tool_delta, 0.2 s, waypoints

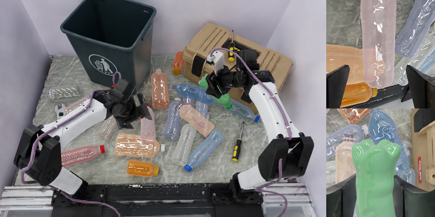R 212 732 548, -56 66 50, 61 -8 79, 48. L -70 833 443, 35 87 34, 86 -44 25, 88. Camera 957, 2 85 52, 100 -3 0

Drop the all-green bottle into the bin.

R570501482496522504458 L500500500
